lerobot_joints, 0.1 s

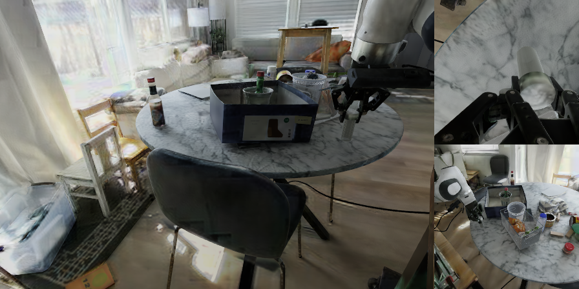R joints -31 -7 18 -165 -38 167 84, 370 -84 80, 12 -21 -97, 88 48 0, 36. Camera 258 610 336, 58 -66 -47, -77 -64 -5
{"j1.pos": -31.0, "j2.pos": -6.7, "j3.pos": 17.7, "j4.pos": -164.9, "j5.pos": -37.6, "j6.pos": 166.5, "j7.pos": 83.6, "grip.pos": 41}

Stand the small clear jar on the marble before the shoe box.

{"j1.pos": -32.6, "j2.pos": -3.9, "j3.pos": 18.7, "j4.pos": -163.0, "j5.pos": -42.7, "j6.pos": 166.7, "j7.pos": 88.0, "grip.pos": 0}
